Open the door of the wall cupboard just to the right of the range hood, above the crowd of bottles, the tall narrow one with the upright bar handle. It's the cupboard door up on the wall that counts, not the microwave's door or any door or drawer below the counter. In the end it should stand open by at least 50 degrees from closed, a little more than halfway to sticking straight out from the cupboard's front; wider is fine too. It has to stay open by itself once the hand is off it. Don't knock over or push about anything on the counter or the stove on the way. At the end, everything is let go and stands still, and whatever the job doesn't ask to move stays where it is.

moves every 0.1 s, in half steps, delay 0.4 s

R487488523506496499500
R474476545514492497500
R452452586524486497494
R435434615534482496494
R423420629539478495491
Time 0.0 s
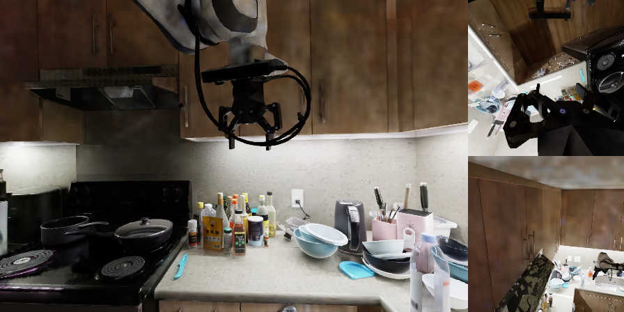C500 R505498376503598518410495543087e426431271

R420414634539478495500
R421414633539476495492
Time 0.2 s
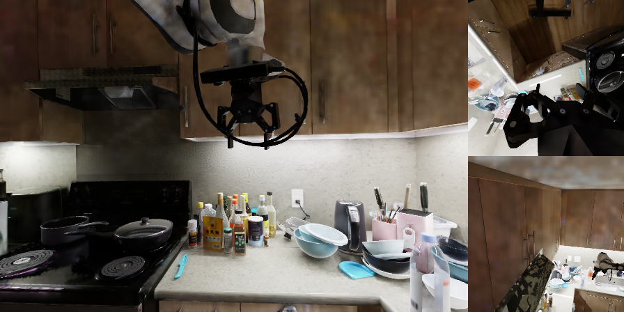C500 R504497379504598521409495541087e426431271

R426414633539476495500
R429416635540476493493
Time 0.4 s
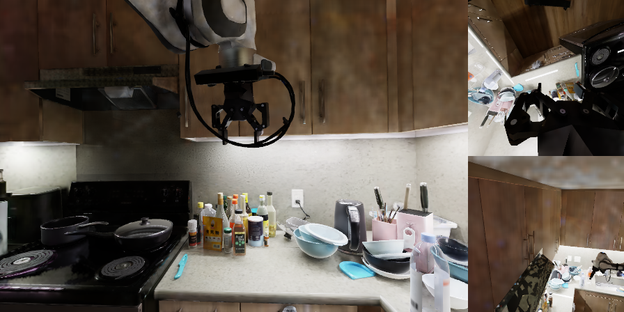C500 R499493389504596529407493537081e426431271

R431420639540476493500
R432422642539476495493
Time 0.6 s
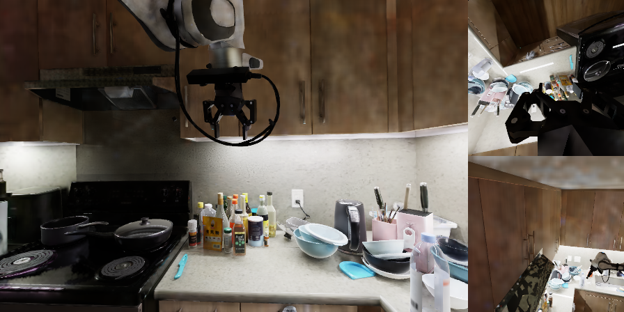C500 R493487399504592539405491531077e426430271

R431422646538476494500
R433422648538476494492
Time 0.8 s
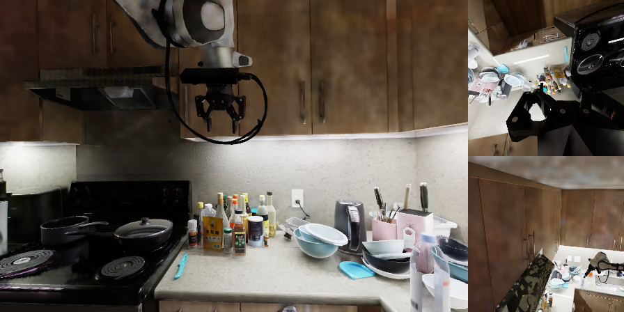C500 R486480409503587549404489524073e427430272

R433420650539476492500
R433420650539478492492
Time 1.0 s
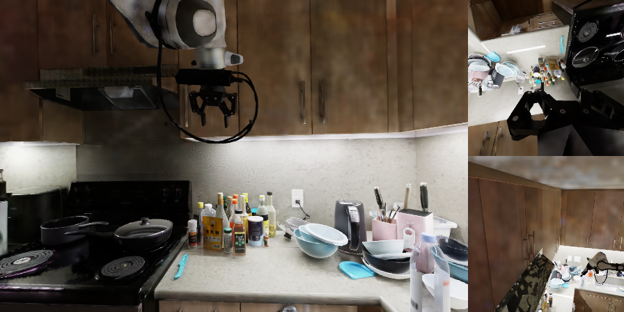C500 R480474419501581558402489518070e427430273

R434420653539478492500
R434420653539478492493
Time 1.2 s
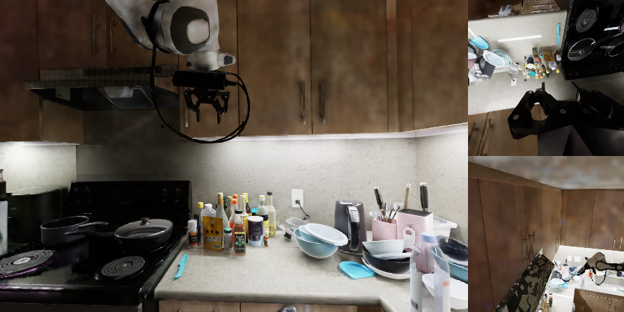C500 R474469429498575566401489511065e428430277

R433418655539476492500
R433416658540476491493
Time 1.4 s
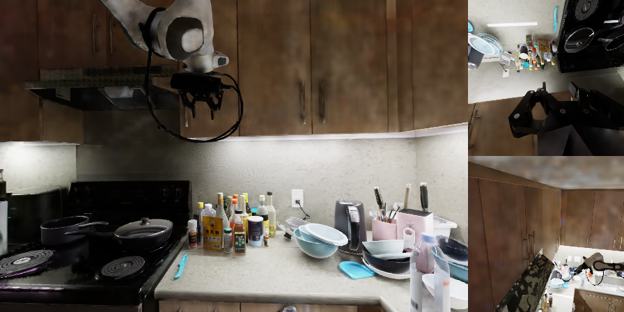C500 R468463439496568573401489504061e429430281

R435416659542478492500
R443424643537482491494
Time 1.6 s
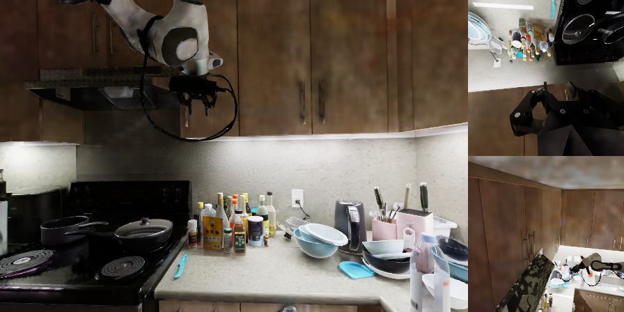C500 R462458449492560579400491498057e430430287

R455436626532484492500
R476454587522490493500
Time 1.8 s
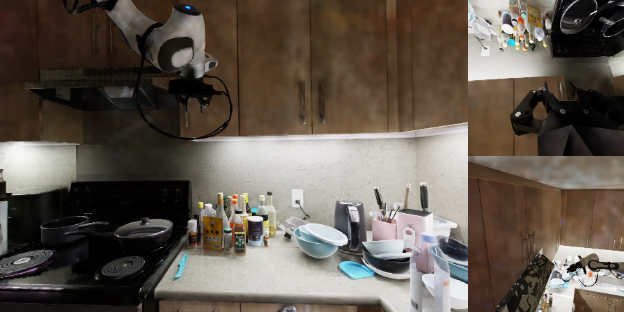C500 R457452459488552584401492491053e430431294

R492468555513494494500
R501478532509498497500
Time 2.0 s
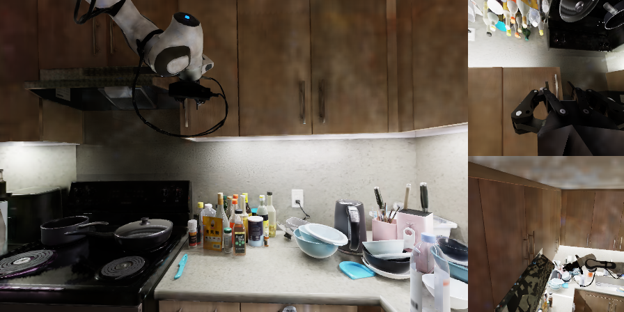C500 R451447469484544588401495485049e430432301

R502482518506498499500
R502484511
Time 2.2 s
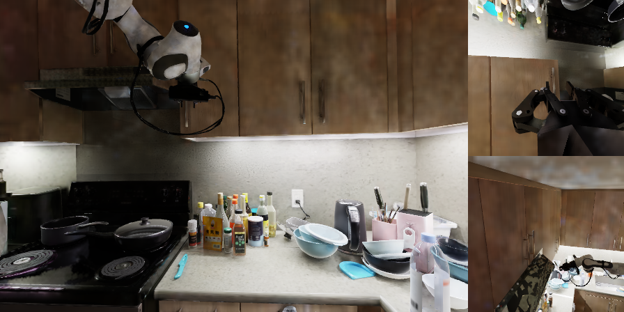C500 R447443477481538590402497481047e429434308

R502488511
R502492508
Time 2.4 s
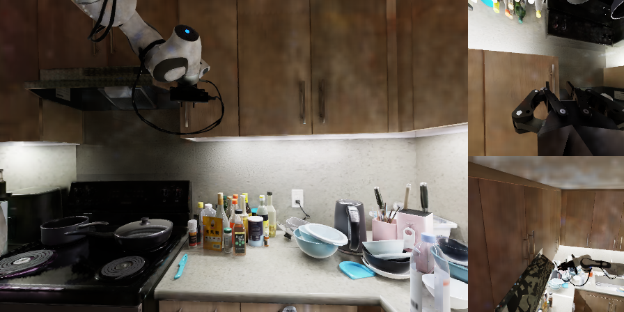C500 R446442480481536591402499480047e429436311

R503498507
R502500504
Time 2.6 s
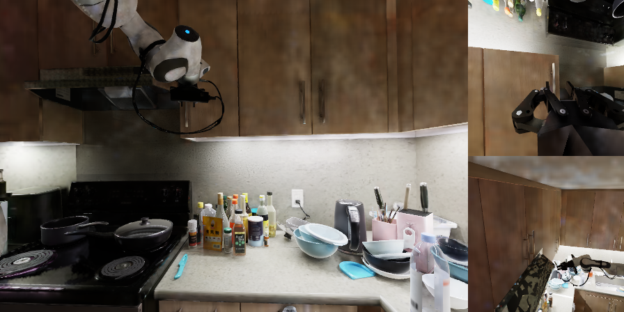C500 R446441481481536591402499480047e429436312

hold
hold
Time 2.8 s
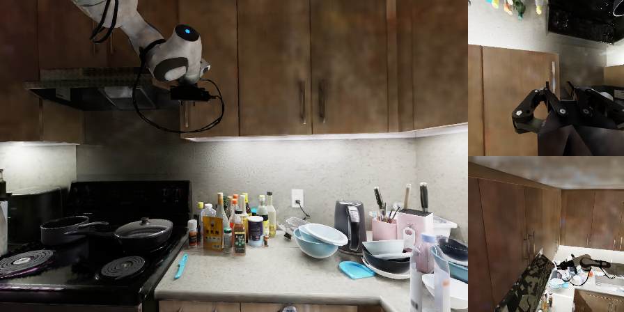C500 R446440481480535592402500479047e429436312

hold
R498502496
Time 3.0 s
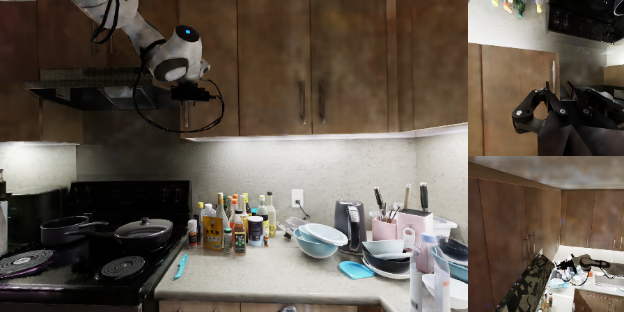C500 R446440482480534592402500479047e429436313

R498502496
R498502496
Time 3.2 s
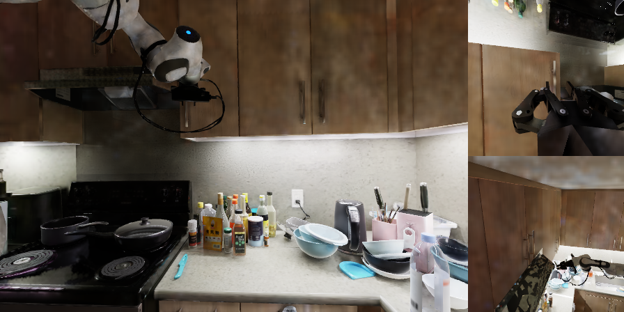C500 R447440482481534592402500479047e430436313

hold
hold
hold
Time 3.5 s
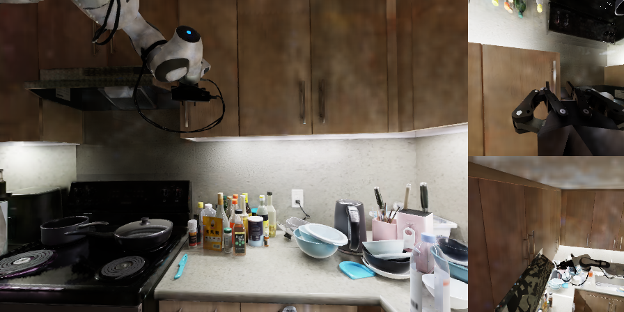C500 R447440482480534592402500479047e430436313

R487506530
R478514562
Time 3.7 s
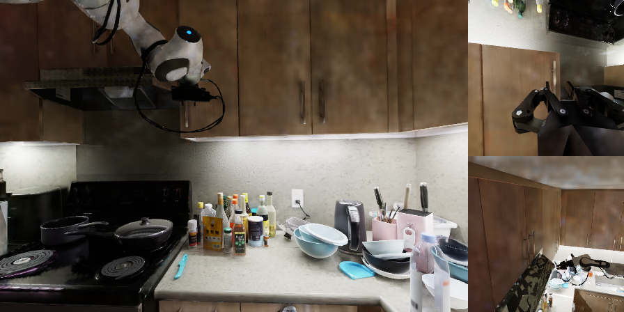C500 R447440482480534592402500479047e430436313

R468520602
R466528631
R469526640
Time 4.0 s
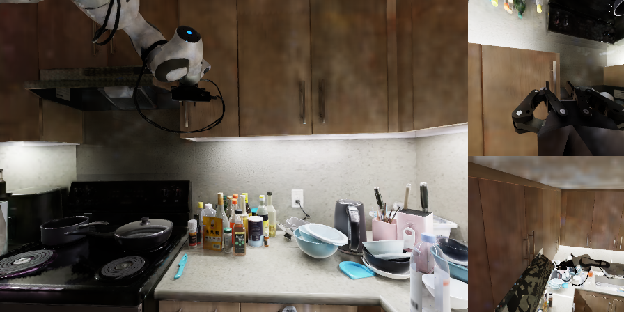C500 R446440482480534592402500479047e430437314

R471520637
R478508613
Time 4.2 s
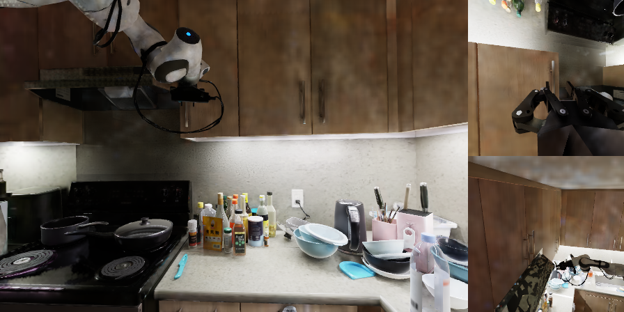C500 R444440485479534592403500478047e429438316

R483498590
R488492562502504497492
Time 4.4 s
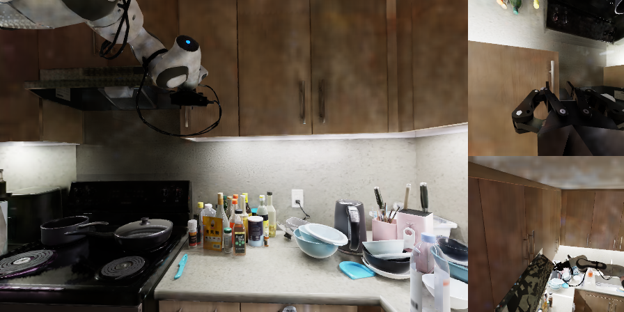C500 R442442492478534591403500477047e429442323

R491488542502504497492
R491490528501504498460
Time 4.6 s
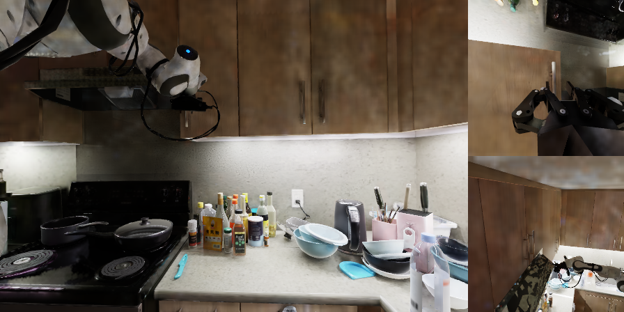C500 R440445501478535591403499477047e429447332

R492494519499504497460
R493496514498504499463
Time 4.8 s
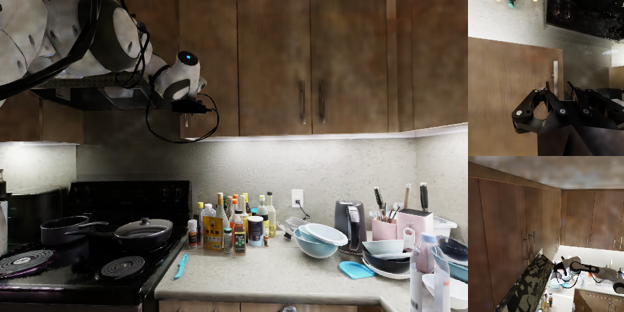C500 R439446507478535591403499477046e430453338

R495500511497504498474
R496502509497504498484
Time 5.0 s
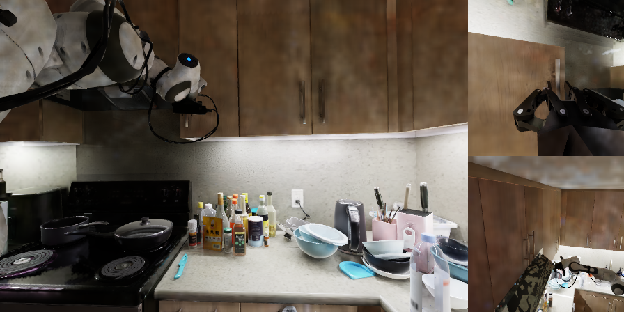C500 R439445509478534592403499477038e430455341

R499502509498506499488
R499502509498506499488
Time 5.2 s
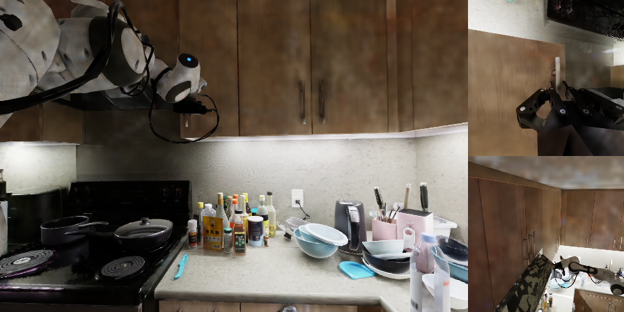C500 R438444510478533592403500477020e430457342

R499502509500504500488
R499502509
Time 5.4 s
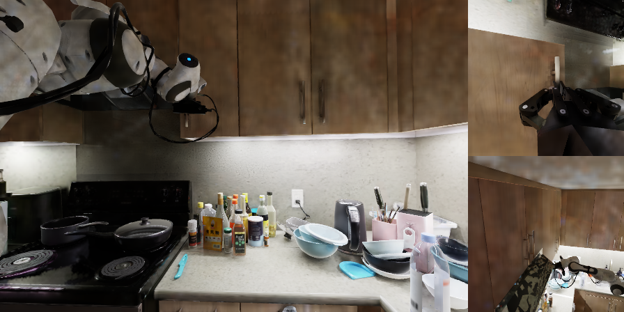C500 R438444510477533591403500476012e430457342

R499502509
R499502509
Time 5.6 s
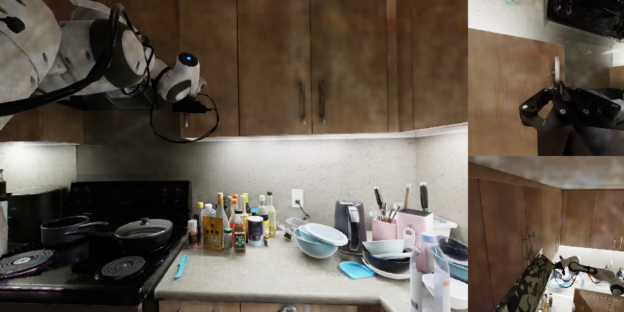C500 R438444510478534591403500476012e430457342

R499502509
R499502509
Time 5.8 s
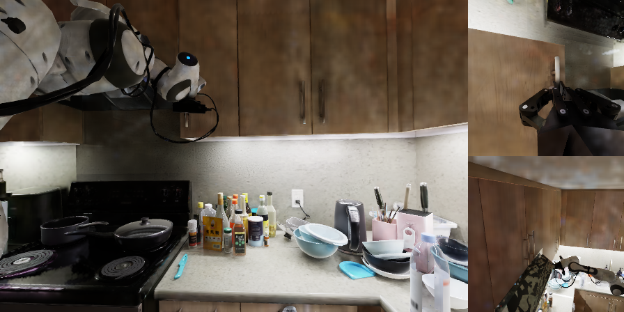C500 R438444510478535591403500477012e430457342

R499502509
R499502509
R499502494500500500490
R500502478500498500490
R505502446500492500490
R509502415500486500490
R519502378500478500490
R529502351500476500490
R545502335498476499490
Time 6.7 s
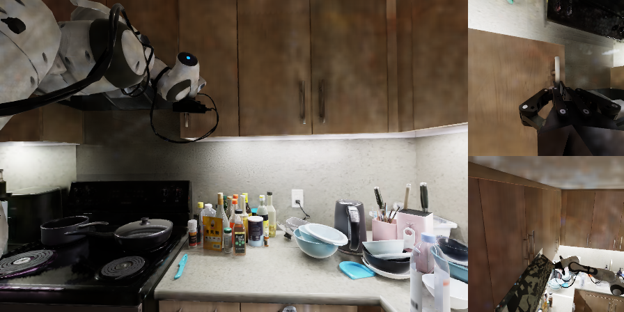C500 R438444510478535591403500476012e430457342

R559502328498476499490
R574502331498478499490
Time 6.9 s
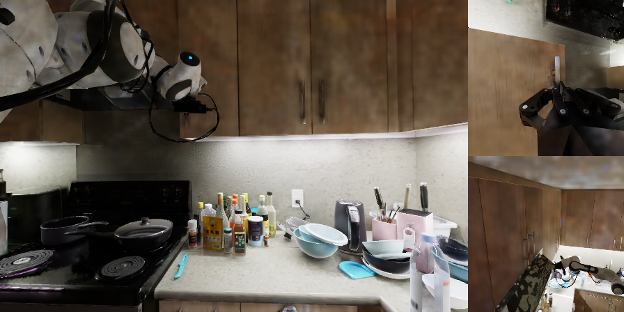C500 R438444507474534591404500473012e431454339

R585502336500482500490
R599502347502484501490
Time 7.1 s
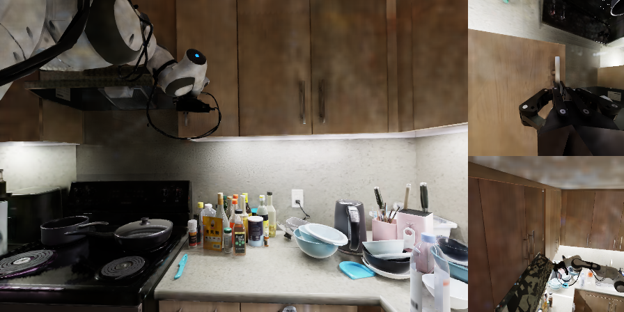C500 R439444500467534588406500465012e432448332

R606502359503484502490
R616502373503484502490
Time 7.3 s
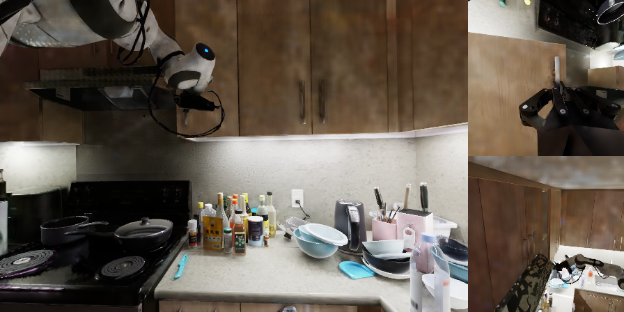C500 R441444490460535585410500457012e434443325

R621502386504486501490
R625502403504486501490
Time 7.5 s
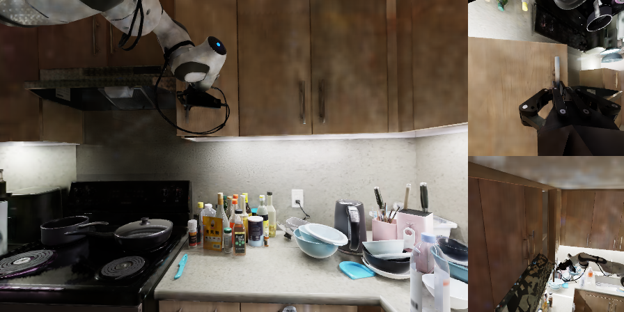C500 R446444480454536581413500450012e436439318

R626502418505484503490
R613502438505486503490
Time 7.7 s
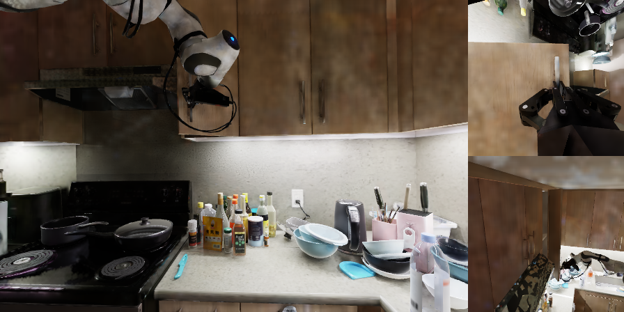C500 R452444471448536578417499444012e437437313

R595502458505484503490
R557502480503488502490
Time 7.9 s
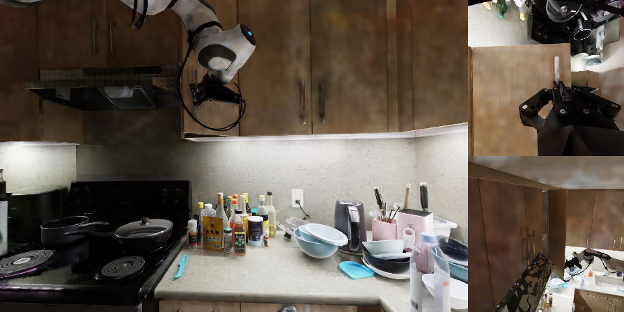C500 R460444462444536574420500440012e439436310

R524502497503492502490
R504502505
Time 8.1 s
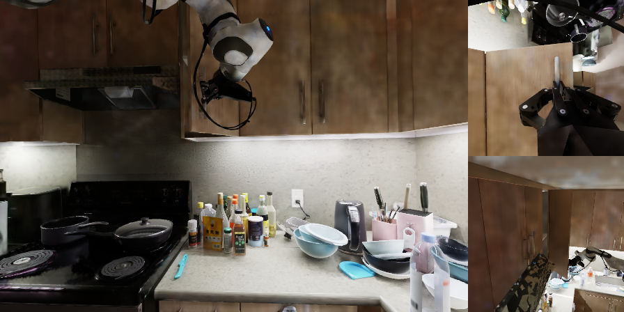C500 R470444455441536572423500437012e442436309

R497502508
R497502508
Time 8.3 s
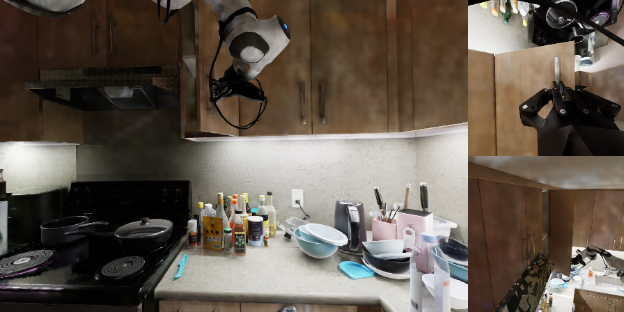C500 R477444451438535570425500434012e445438311

R497502508
R497502508
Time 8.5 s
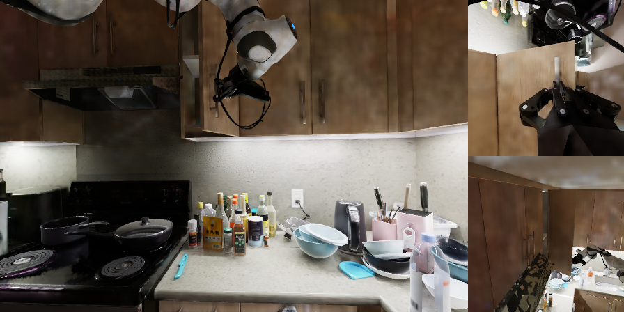C500 R480444450437535569426500433012e447439312

R497502508
R497502508
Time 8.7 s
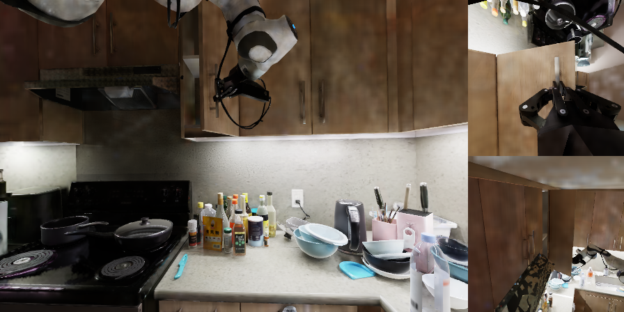C500 R480444450437535569426500433012e447439312

R500502507
R501502506
R503502507
R503502507
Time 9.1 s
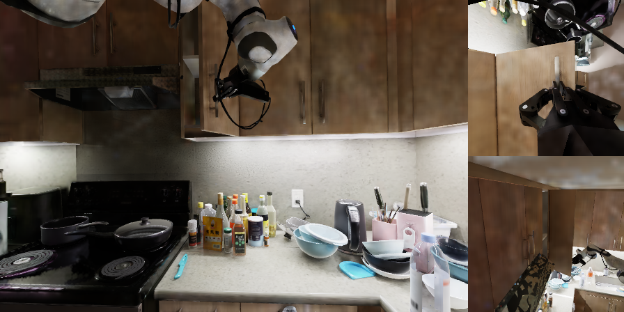C500 R479444450436535569427500432012e448439312

R504502505
R504502505500502500528
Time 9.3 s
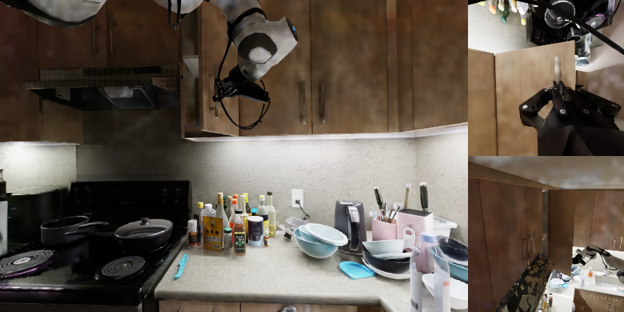C500 R479444451436534569427500432012e448439312

R505502503500502500528
R510502499500502500540
R513498492501502498533
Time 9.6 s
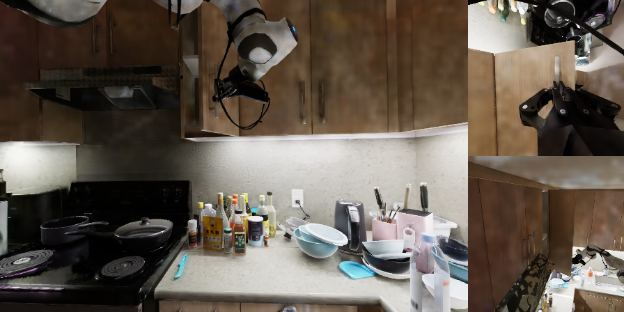C500 R479444451436534569427500432012e448439313

R534490463501502498540
R555484436501502498540
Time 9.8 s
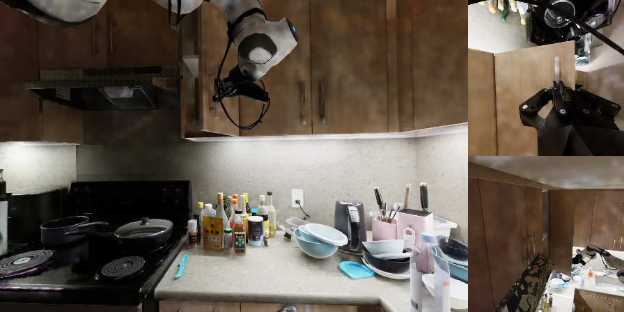C500 R479444451436534569427500432017e448439313

R573482409501502498537
R579482392501500498527
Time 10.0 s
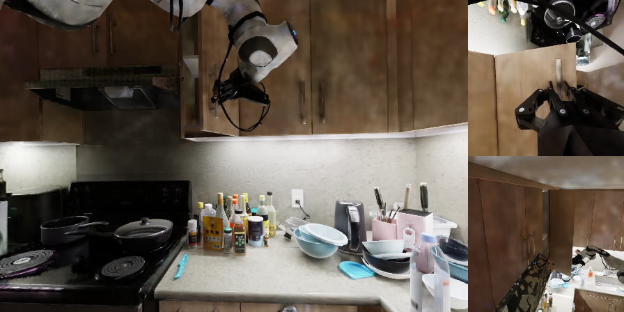C500 R479446452435534568427499432036e448440313

R553480413500500500517
R521480440502498501507
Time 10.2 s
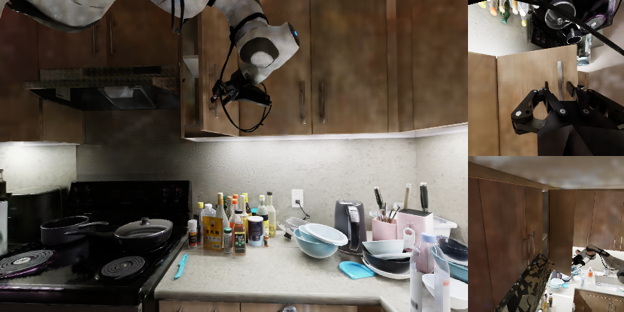C500 R482447451436534569427499432055e449440313

R494480465
R481482478
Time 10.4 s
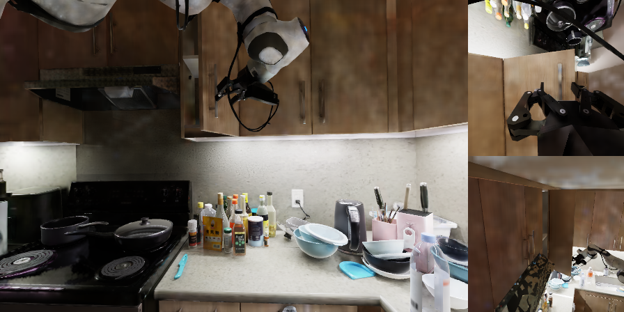C500 R488447446437534569426500433075e450440312

R482484481
R484484480
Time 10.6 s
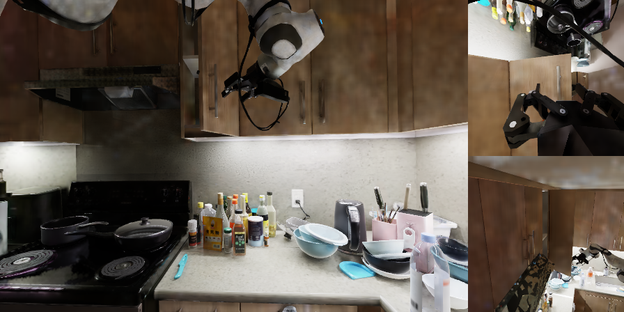C500 R494447440437534570426500433088e452440311

R486486481
R489490483
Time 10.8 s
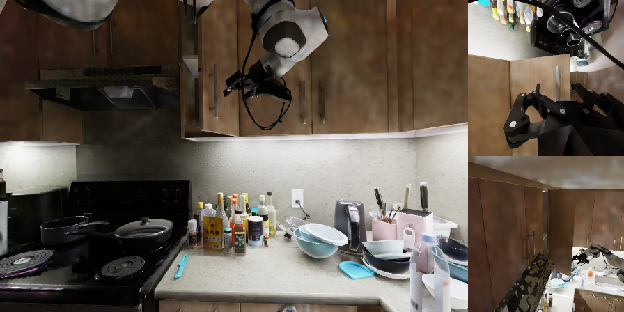C500 R495446439437534570426500433088e452440310

R494498487
R497504491
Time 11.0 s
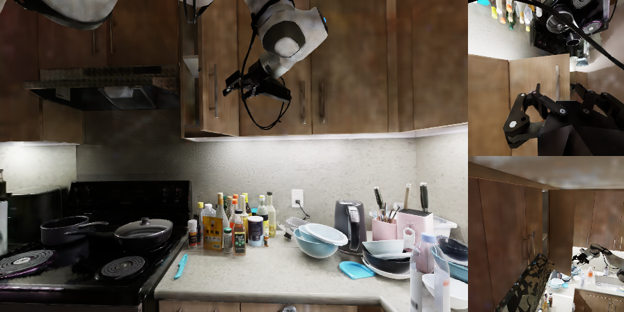C500 R494446439436534569426500432088e452440310

R501508496
R501508498
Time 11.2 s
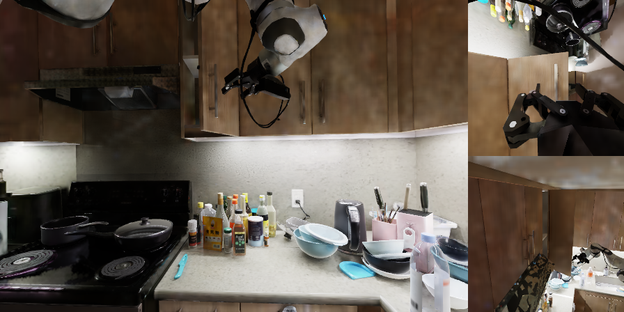C500 R493444438436533569427501432088e451439310

R503506499
R503502502
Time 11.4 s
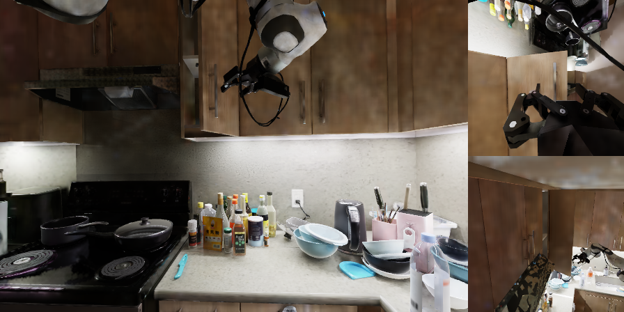C500 R493443437436533569427501432088e451439309

hold
hold
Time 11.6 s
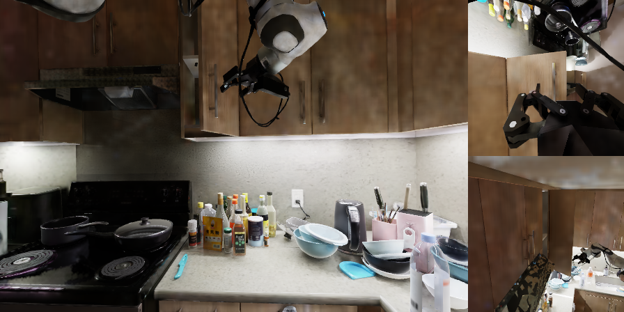C500 R493444437436533569427500432088e450438308

hold
hold
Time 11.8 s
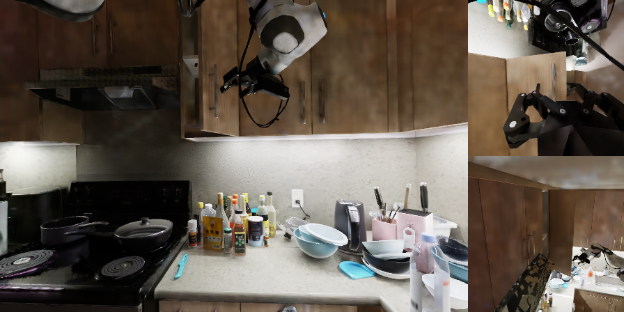C500 R493444436436533569427500432088e450438308

hold
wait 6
R503502502
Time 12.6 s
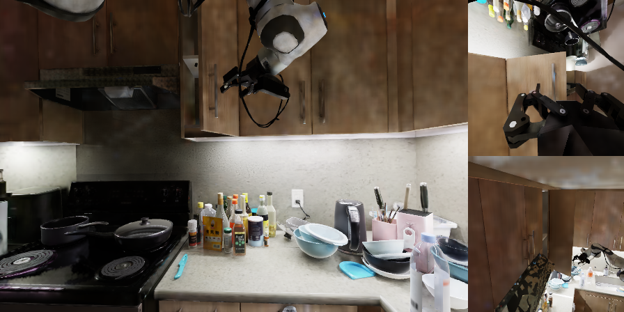C500 R493444436436533569427500432088e450438308

R502502504
R501502503
